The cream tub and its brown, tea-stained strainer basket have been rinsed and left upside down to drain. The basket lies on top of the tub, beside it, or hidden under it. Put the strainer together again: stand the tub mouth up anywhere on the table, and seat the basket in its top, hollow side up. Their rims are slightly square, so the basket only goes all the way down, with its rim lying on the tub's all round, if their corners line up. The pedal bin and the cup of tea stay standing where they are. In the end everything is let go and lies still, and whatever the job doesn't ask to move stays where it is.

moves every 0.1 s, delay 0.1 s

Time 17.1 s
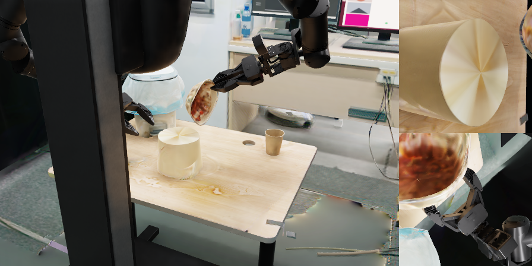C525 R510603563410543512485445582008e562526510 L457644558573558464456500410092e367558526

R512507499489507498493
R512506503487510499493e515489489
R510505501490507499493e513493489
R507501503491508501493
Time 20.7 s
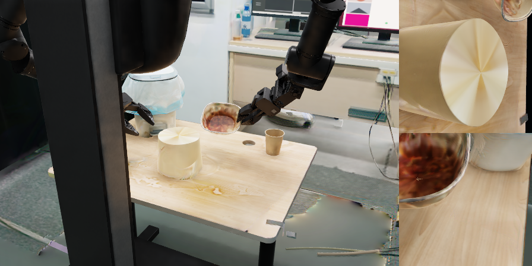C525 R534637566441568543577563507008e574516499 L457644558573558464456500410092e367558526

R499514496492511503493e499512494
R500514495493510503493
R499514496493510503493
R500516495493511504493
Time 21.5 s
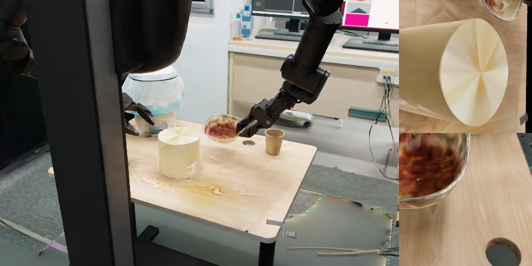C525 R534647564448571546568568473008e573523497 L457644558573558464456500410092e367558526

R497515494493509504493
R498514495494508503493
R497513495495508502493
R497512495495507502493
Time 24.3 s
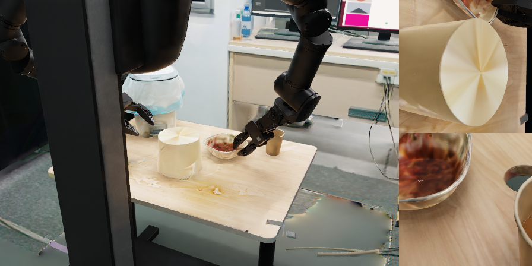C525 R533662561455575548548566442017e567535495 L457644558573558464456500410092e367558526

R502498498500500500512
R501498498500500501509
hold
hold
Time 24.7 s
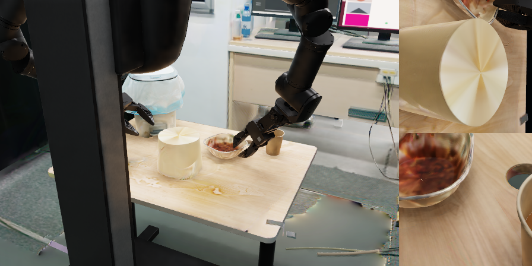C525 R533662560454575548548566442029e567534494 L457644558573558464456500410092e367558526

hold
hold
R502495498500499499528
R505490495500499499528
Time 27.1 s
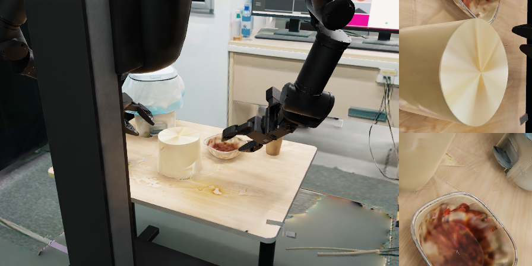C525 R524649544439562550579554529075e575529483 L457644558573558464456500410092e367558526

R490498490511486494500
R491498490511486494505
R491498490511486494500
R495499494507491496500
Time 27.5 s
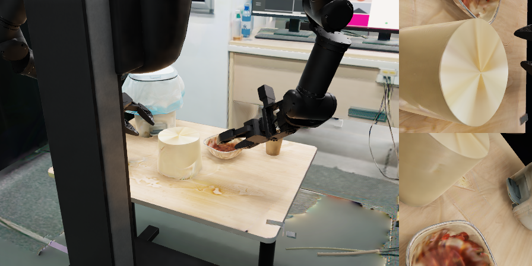C525 R520647541434559547574541553080e575530483 L457644558573558464456500410092e367558526

R495499494506493496500e500502496
R494498494508491496500e500502496
R494497495508492497500
R496499496507492496506
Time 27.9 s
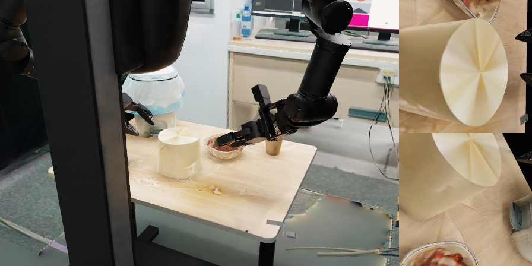C525 R517646538432558544569531566081e574531483 L457644558573558464456500410092e367558526

R494499495506492496506
R495498496506493497505
R497497498506494497500
R497499498505494497500
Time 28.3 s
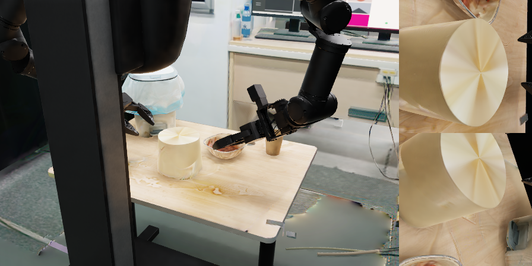C525 R515646536430558542562521575087e574532483 L457644558573558464456500410092e367558526

R496499498504494498500
R497498499505495498500
R497498498505495498500
R497499498504495498500
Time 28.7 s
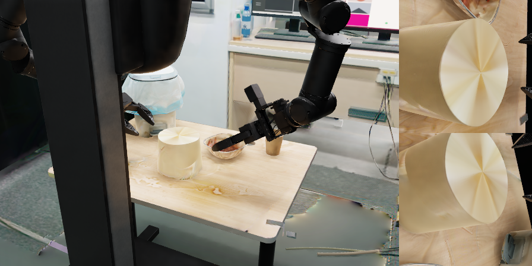C525 R514645534428557540556514581088e573532484 L457644558573558464456500410092e367558526

R497499499503496498500
R497498499504496498504
R497497499505495498504
R496498498505495498500
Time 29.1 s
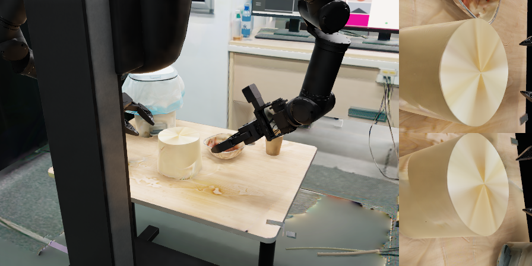C525 R513645533427557538551508586089e573532485 L457644558573558464456500410092e367558526

R497498499504495498500
R496498498504495498500
R498498500504496498500
R499499500502498499500
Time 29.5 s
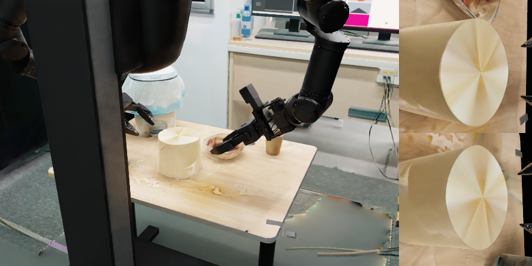C525 R511644532426557536545502589091e573531486 L457644558573558464456500410092e367558526

hold
hold
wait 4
R495503503 L504504497
R491506505500499499500 L508507495
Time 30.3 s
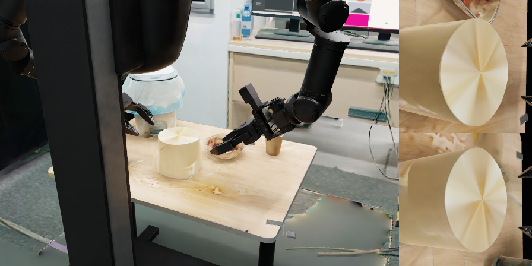C525 R511644532426557536544500590091e573531487 L458644558573558464456500410092e368559525

R488509505 L510509493
R488509505 L510509494500499500500
R489509503 L508508494
R490508504500499500494 L508508494500499500494
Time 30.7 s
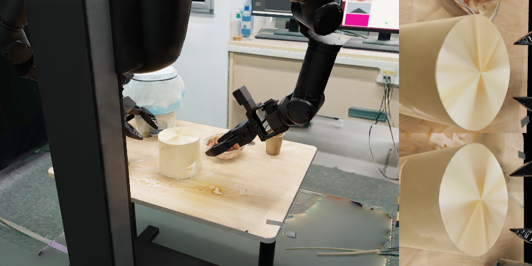C525 R507647534426558535543500590091e570534489 L461647556574558465457500410092e370560525

R490509504500499500494 L509508494500499501494
R488509505499499500495 L510508493500499501494
R487510504 L511508493
R489508504 L509508494
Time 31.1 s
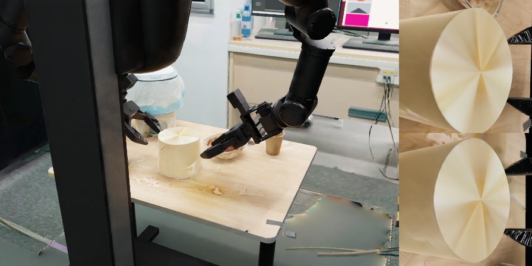C525 R503650536426558534542500591086e567537491 L465651554574559466458500409086e372562524

R489508503 L510507495
R488508503 L511506495
R488507504500499499500 L511506494
R489507504 L510506494
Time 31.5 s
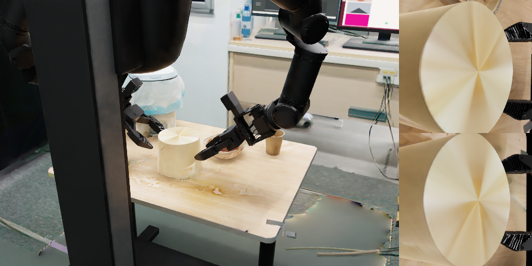C525 R498653538426558534541500591085e564540493 L469653552574558466458500409085e376563523

R490505505 L509506495
R493504503 L507504497
R494503502 L505502497
R494502502 L506501497
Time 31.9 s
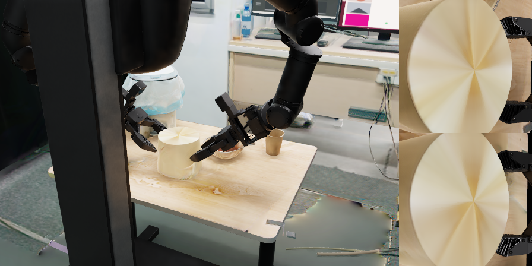C525 R495655540426559533541499591085e562541495 L472655550574558466458500409085e378565523

R493500502 L506499497
R492498502 L507498497
R492497502500500501494 L507496497500499500494
R492495501500500501493 L506495497500499499494
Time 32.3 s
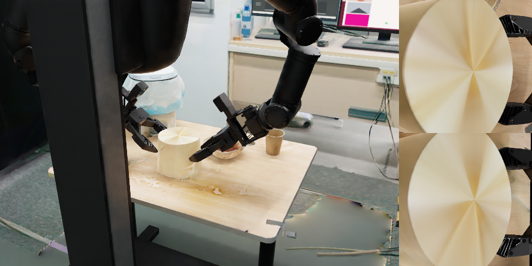C525 R494655540427560533541499591087e562541495 L472655550573560466458499409087e378565523

R492493502500500501493 L507493496500500498494
R492491502500500502504 L508492496500500498505
R492487502 L508488497
R491483503 L507484498
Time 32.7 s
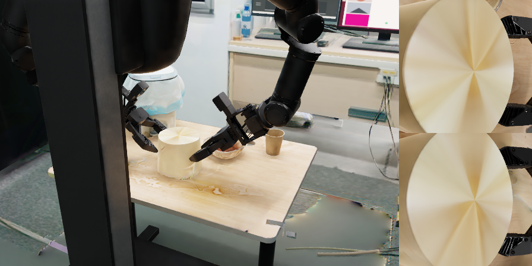C525 R495655540428561533541500591086e563539496 L472655549572560467459499409085e377564522

R491480504 L507481498
R491479504 L507480498
R491484503 L507485498
R491489504e503498497 L507490498
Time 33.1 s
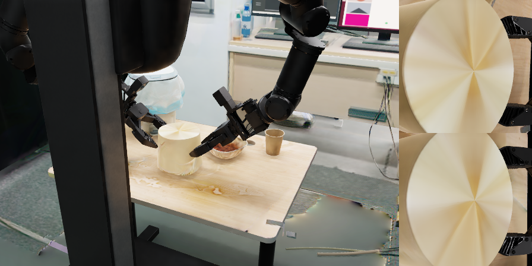C525 R495651540428561533541500591086e566535496 L472650550572561467459499409085e375563520

R490493503e501501496 L507493497
R490493503 L507494497
R490493503 L507494497
R491492503 L507494497
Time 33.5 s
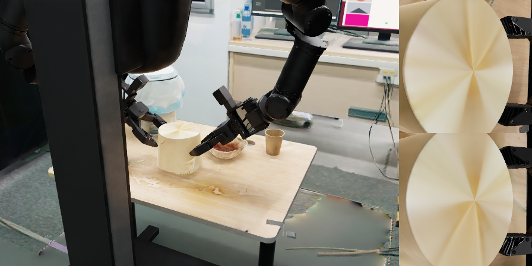C525 R495650540428561533541500591086e567535495 L472650550572561467459499409085e374563520

R491492503 L507494497
R490492503 L507494497
R490493503 L507494497
R490493503 L507494497
R491493504 L507494497
R491492504 L507494497
R491492504 L507494497
R491487503508500500500 L508488498507501494500
R491482504516499497500 L508483498514501490500
R490479502519499497500 L508481496516501488500
R490479501519498497500 L507482494516501488500
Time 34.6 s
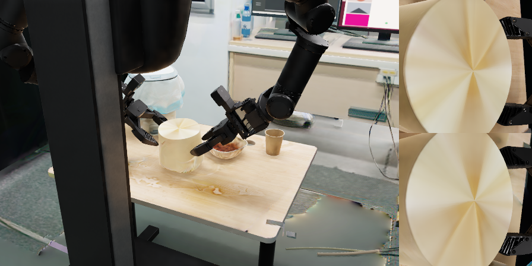C525 R496648541431559542541484590085e568534494 L473647551577559475460514410085e371562518

R490480500519498498500 L508482494516502487500
R490481500519497499500 L508482494515503486500
R489483499518497500500 L507484493514503486500
R488484499518496500500 L507485493514503486500
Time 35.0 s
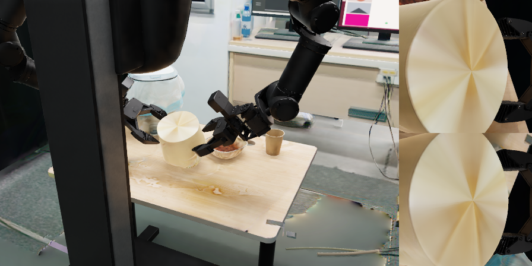C525 R496643541434551556537457583085e569533492 L474642551585551487463541417085e368560516

R489484500519495500500 L508485493514504486500
R491485501519495501500 L509485494514505485500
R491487501519494501500 L509486493513506485500
R491489501518493500500 L509487493512506486500
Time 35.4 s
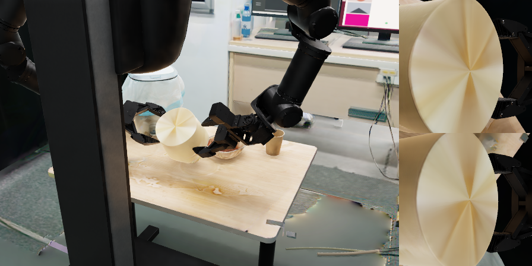C525 R496638540432537563530435570085e568536490 L475639550592537492468564430085e369561518

R492490502518493500500 L509488493513506486500
R492490502518492500500e490513499 L510488492513506486500
R492491502518491500500e489513500 L510489492512506486500
R493492503518491500500 L510488492512507487500
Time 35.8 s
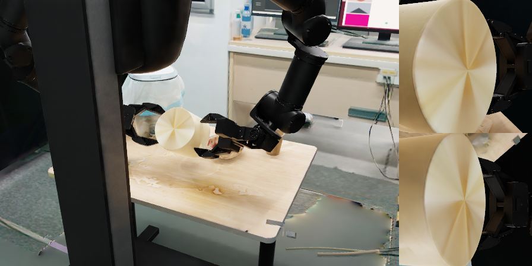C525 R496636540425522562521419554085e565540490 L475637550597523491476582447085e373562524

R493492504517491500500 L510489492512508487500
R493492504517490500500 L509489492512508488500
R492493503517490500500 L509491493512507489500
R492494502517489499500 L509492492512507489500
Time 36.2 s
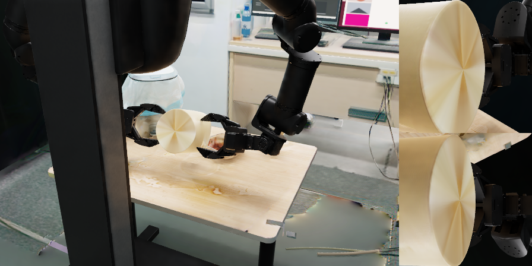C525 R497634540417511555511407535085e560545492 L476635549598511485485593467085e377563530

R492494502516489499500 L509493491513508490500
R493494503516489499500 L510493492513508491500
R493495502516488498500 L509493491513508491500
R492496502515488498500 L508494492513508492500
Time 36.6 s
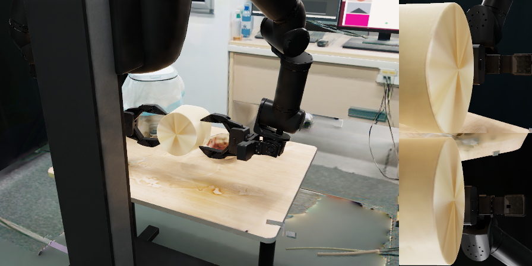C525 R498634539409504542503401515085e554548495 L476634547597504477493599487085e380563535

R493496502515488498500e485510503 L509495492513508493500
R493496502515488498500e485509502 L509495493514508493500
R494495505516490498500 L508494493514507493500
R493494505516489497500 L508493493514507494500
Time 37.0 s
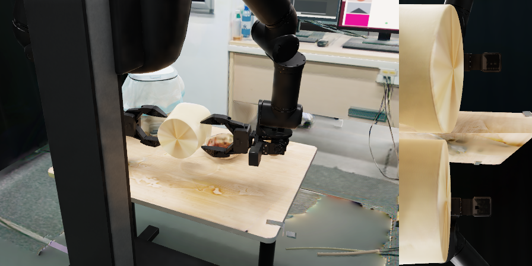C525 R498634538403504526495400494085e549551497 L477635546594503467500600508085e382563537

R493494503516488497500 L507494493515508495500
R493493503516488497500 L508493494516508495500
R493494503515489497500 L508494495516507496500
R493494502515489496500 L508495495516507496500
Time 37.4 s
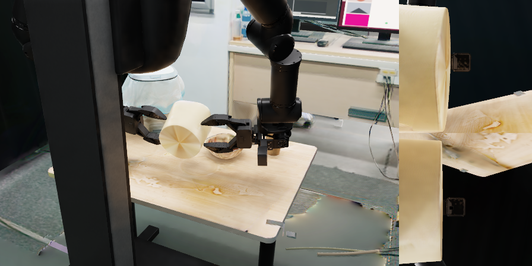C525 R499635538401508511489405471085e547551499 L477635544591508459505595530085e381562538

R492496501516489495500 L507496495516508497500
R493495501516490496500e512490503 L508496495516508498500
R493496500515491495500e514489500 L508495497517507498500
R492495503516493495500 L508496498518507497500
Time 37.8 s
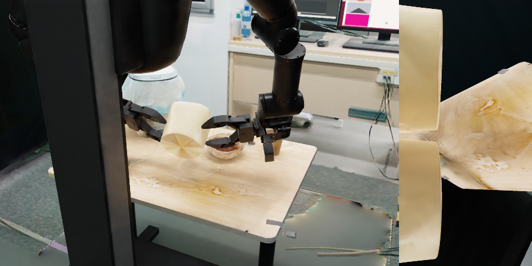C525 R500636537402519498484415450085e551547501 L478636543586518452510586550086e378560540

R493494504517494495500 L507496497518508498500
R493496502516495495500 L507497496518508499500
R493497499515496494500 L508496498518508498500
R493498498515497493500 L509496499517508497500
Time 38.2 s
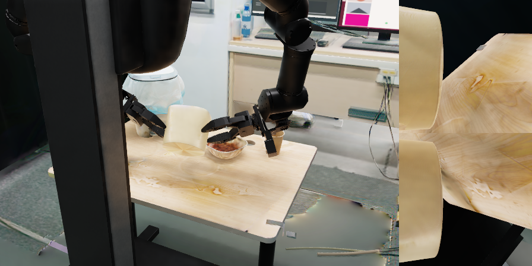C525 R501638538405532496479431431085e558541501 L478638543580532450515570570086e374558541

R494498498516498493500 L510497499517509497500
R493499498516499493500 L509498499518509497500
R493500497515501493500 L510497499518508496500
R493499498514502494500 L510497499516508496500
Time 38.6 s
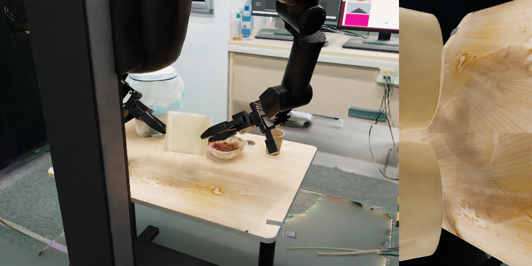C525 R501641537411546504471451418084e564535499 L478641543574546451525550583085e373556543

R492496499509501498500 L509495498509506497500
R492496500508501498500 L509495498508505496500
R492497501510502497500 L509497499510505495500
R492497500510502497500 L509496498510505495500
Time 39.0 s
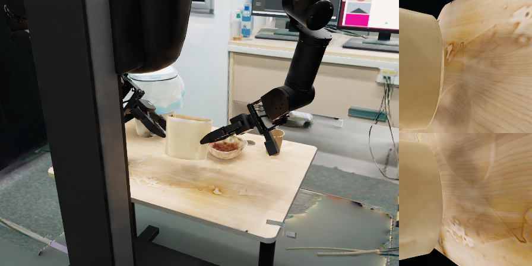C525 R502643536416553513465466413084e568532497 L479643544571552453532535588085e372555544

R491495500507501499500 L508495497507503496500
R491495501506501500500 L508495497506503496500
R491496502507502499500 L508496498506503496500
R491496501507502499500 L508496497506503496500
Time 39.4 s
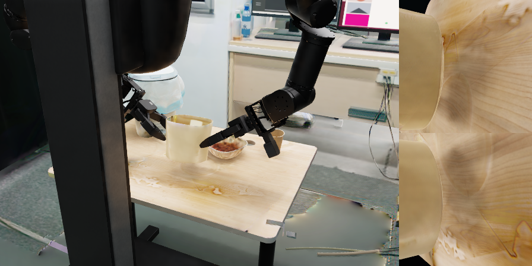C525 R502644535420556520461476411083e569530496 L479644545570556456537525590085e372555544

R491495501507501499500 L508496497506503495500
R491495502507501499500 L509496498507503495500
R491494502505501501500e502502494 L507495497504502496500
R490494502504500502500e502503493 L507495496503502496500e501497507
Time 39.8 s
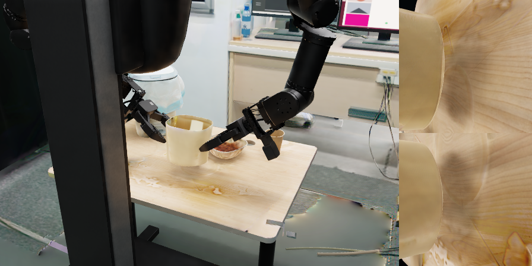C525 R503646535424559527458486410083e570530495 L480646545570558459540515590085e372555545

R490496502506501501500 L507496497505502496500e501496508
R491497503507501500500 L507497497506502496500
R491496502507501500500 L508497496505502495500
R491496502507500500500 L508497496505502495500
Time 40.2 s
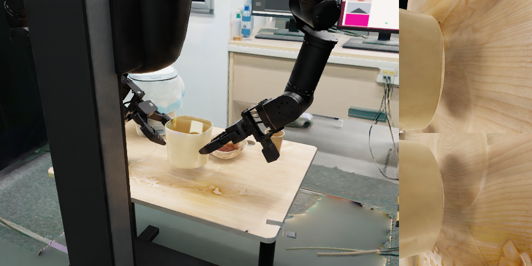C525 R503647535426559532457494410083e570531493 L480647545571559462542507590085e372553546

R490496501506500500500 L507498495505501495500e502497506
R490495501503500501500 L507495494502501496500e502497507
R490493502 L507493495500501497500
R491493502501500503500 L508492496
